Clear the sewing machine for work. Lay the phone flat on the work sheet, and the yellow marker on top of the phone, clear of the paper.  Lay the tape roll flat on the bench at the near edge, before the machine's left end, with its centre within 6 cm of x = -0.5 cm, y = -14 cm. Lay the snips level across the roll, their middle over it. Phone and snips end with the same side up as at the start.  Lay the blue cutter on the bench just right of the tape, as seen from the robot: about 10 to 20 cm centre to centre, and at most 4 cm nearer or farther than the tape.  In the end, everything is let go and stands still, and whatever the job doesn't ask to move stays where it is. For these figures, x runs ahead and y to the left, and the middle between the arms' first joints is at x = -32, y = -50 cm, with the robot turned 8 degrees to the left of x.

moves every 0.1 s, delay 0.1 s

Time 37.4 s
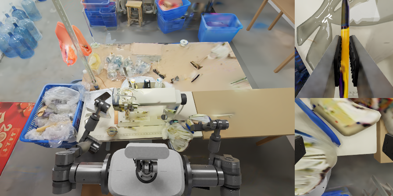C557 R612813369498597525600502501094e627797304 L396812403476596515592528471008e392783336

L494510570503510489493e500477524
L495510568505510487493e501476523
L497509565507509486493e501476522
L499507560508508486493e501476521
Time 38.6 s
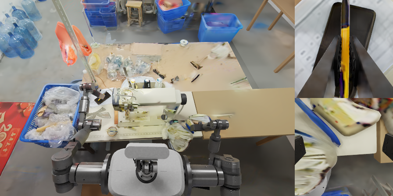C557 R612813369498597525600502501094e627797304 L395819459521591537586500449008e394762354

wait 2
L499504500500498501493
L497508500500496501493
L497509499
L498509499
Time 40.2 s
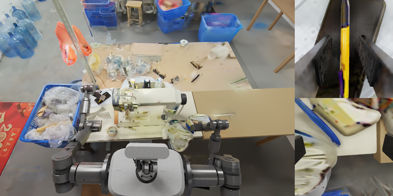C557 R612813369498597525600502501094e627797304 L395825458520591537587501451030e394765352

L496475489506500497530
L491468477512500494530
L488471470512500493512
L489469471512500493500
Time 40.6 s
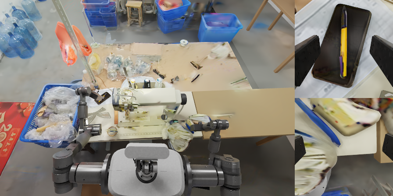C557 R612813369498597525600502501094e627797304 L392811451526584548587501451060e393773345

L494482483507500496500
L498498494
hold
hold
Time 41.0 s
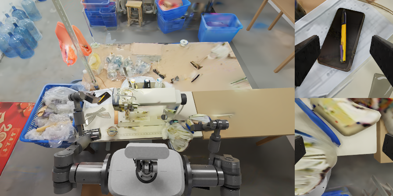C557 R612813369498597525600502501094e628796303 L389807447529579554588501452060e392778339

hold
R497500503500493501500e504499499
R492500508502479505500e513497498
R489498512505471508500e519496495
R491497509504477507500e516497496
R497498503502491503500e507498499
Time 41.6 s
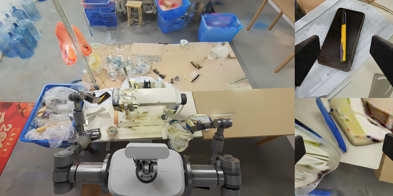C557 R608813373482595526594509534094e632795303 L389807447529579554588501452060e392778339

hold
hold
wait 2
R495501505501494503500e504498501
R485501514504480509500e512496501
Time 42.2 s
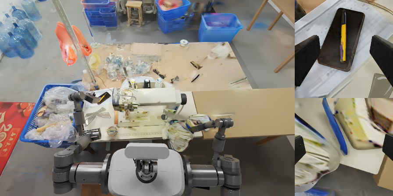C557 R607813373479594527592510537094e634795302 L389807447529579554588501452060e392778339

R480497520507473514500e518493501
R485494517507480513500e515494501
R495496508503492506500e507497500
hold
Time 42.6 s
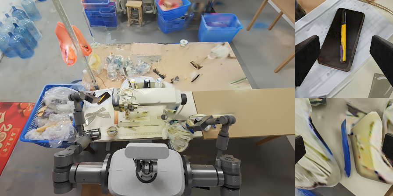C557 R601812380457587525575519564094e639793302 L389807447529579554588501452060e392778339

hold
hold
hold
R498504501500500500460
R496508502500500500460
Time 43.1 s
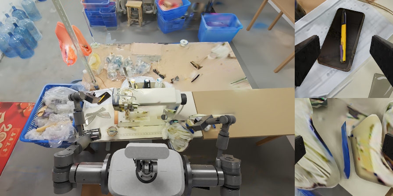C557 R601812380457587525575519564085e639793303 L389807447529579554588501452060e392778339

R495509503500500500460
R495509502500499500465
R495508502501499500479
R495508503501500500492
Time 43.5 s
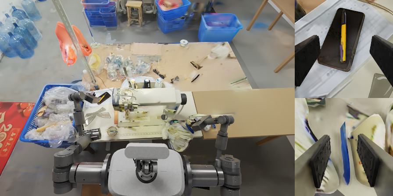C557 R599815381457587525575519564029e638794301 L389807447529579554588501452060e392778339

R496510501
R497510500
R498510499
R499510498
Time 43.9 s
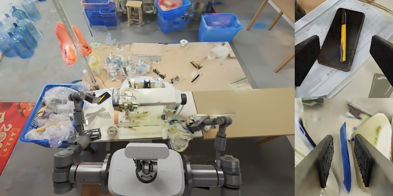C557 R598819382457586526575518564024e637795299 L389807447529579554588501452060e392778339

R499511498
R499511499
R499510499
R499510499
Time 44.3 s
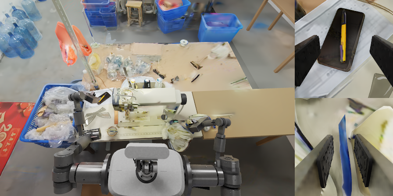C557 R598823381457586526575518564024e636796297 L389807447529579554588501452060e392778339

R499506499500500500476
R499502499500500500476
R500500500500500500487
R500500500500500500487
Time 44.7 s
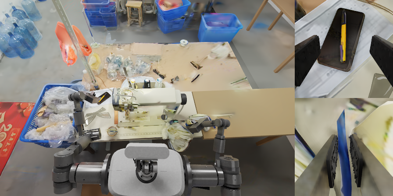C557 R597825381457586526575518564013e636796296 L389807447529579554588501452060e392778339

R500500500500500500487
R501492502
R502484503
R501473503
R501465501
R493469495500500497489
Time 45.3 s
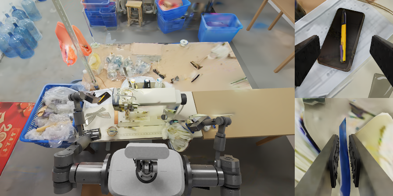C557 R597817382457587525575519564005e636795300 L389807447529579554588501452060e392778339

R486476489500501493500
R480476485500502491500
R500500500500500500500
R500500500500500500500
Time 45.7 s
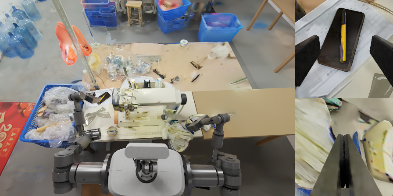C557 R592808378463589526577513563000e634793308 L389807447529579554588501452060e392778339

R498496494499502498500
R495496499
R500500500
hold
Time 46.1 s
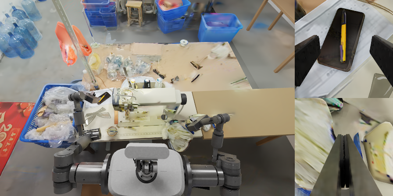C557 R592807378464590526577513562000e633793308 L389807447529579554588501452060e392778339

hold
R500500500500500500540
R500500500500500500540
R500500500500500500529
R500500500500500500506
hold
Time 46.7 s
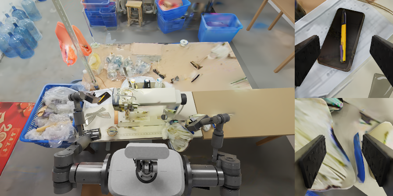C557 R592807378464590526577513562043e633793308 L389807447529579554588501452060e392778339

hold
hold
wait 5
R504503501500499501475
R508506501500497502475
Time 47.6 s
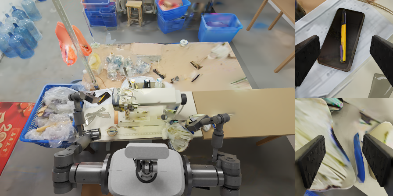C557 R592808378464590525577513562036e634793308 L389807447529579554588501452060e392778339

R509508501500497502490
R508507501500498502500
R506505500500498502500
R506504500500498502500
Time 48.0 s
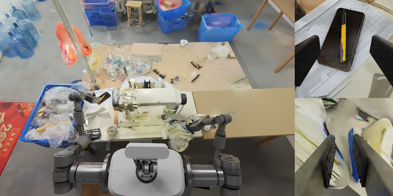C557 R596810378460588524574516566019e637793304 L389807447529579554588501452060e392778339

R506505500500498502500
R506505501
R503503500
R503502500500498501500
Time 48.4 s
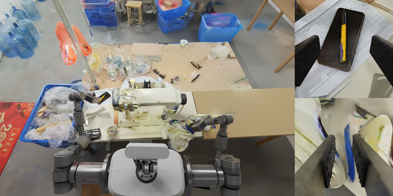C557 R598812378458588523572517567019e639793303 L389807447529579554588501452060e392778339

R504503501
R505504501500499501500
R504503500500499501500
R503503500500499501500
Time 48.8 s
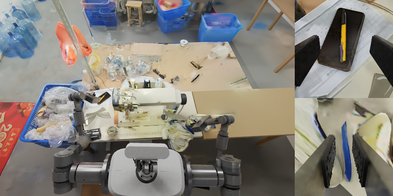C557 R599813378456587522570518569019e640793302 L389807447529579554588501452060e392778339

R501503500
R500503500
R500503500
R501503500
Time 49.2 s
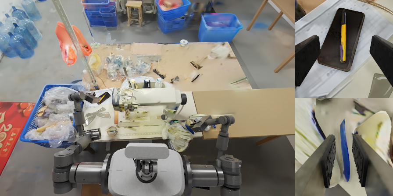C557 R600814378455587522570518569019e640793301 L389807447529579554588501452060e392778339

R500503500
R500503500
R500502500
R500502500
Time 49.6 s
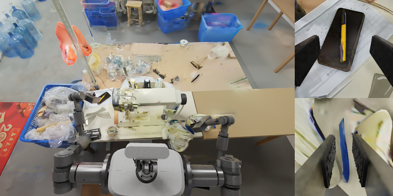C557 R600816378455587522570519569019e640794300 L389807447529579554588501452060e392778339

R500502500
R500502500
R500503500
R500503500
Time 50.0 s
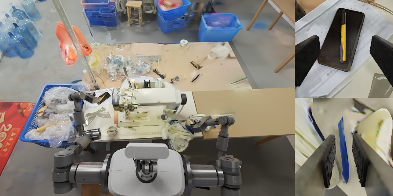C557 R600816378455587522570518569019e640794300 L389807447529579554588501452060e392778339

R500502500
R500502500
R500503500
hold
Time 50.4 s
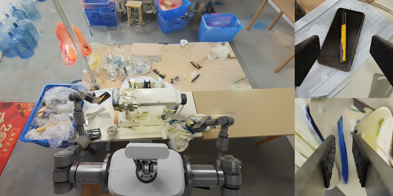C557 R600817378455587522570518569019e640794299 L389807447529579554588501452060e392778339

hold
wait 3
R499503500
R497506499499499501500
R496506498
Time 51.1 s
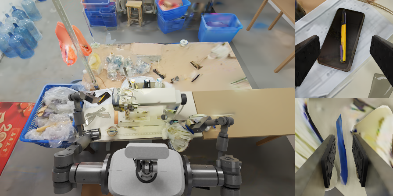C557 R600819378455587522570519569019e640794299 L389807447529579554588501452060e392778339

R497506499
R499506499500499500500
R500506499
R499505500
